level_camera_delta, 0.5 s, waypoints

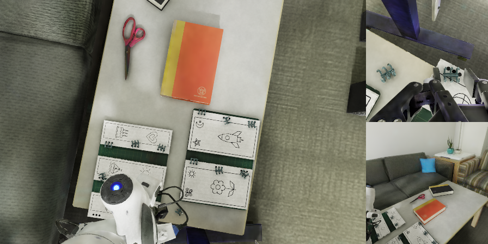R -56 925 -263, 15 88 -46, -95 0 -31, 37. Camera 965, 5 100 5, 100 -5 0

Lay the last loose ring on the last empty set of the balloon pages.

R557475515504495502505
